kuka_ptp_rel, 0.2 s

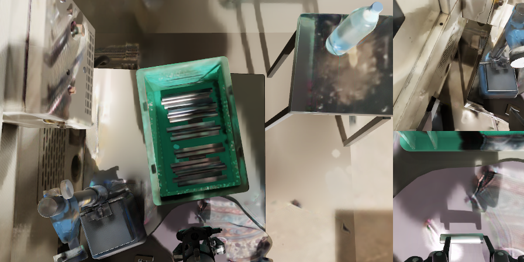R joints -45 -92 -142 -29 80 55, 390 -164 34, 20 -4 -98, -18 -98 0, 40. L joints -77 -53 -113 -77 84 12, 363 225 427, 47 0 -88, 0 -100 0, 88. Camera 572 -242 1020, 11 -2 -99, -34 -94 -2

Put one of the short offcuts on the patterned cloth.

R: PTP_REL {A1 -0.03, A2 -0.81, A3 -0.34, A4 1.15, A5 0.00, A6 -0.03}
R: GRIP(14.7)
